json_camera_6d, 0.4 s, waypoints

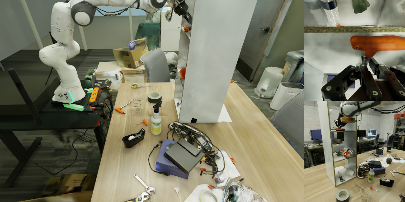R 266 -457 1013, 68 61 41, 2 -58 82, 11. Camera 872, 0 -80 -59
{"arm": {"position": [0.266, -0.457, 1.013], "rotation": [-0.733, 0.547, 0.405, 0.020, -0.577, 0.816], "gripper": 0.011}}

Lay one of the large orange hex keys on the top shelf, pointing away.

{"arm": {"position": [0.276, -0.453, 1.025], "rotation": [-0.720, 0.546, 0.427, 0.029, -0.592, 0.806], "gripper": 0.000}}
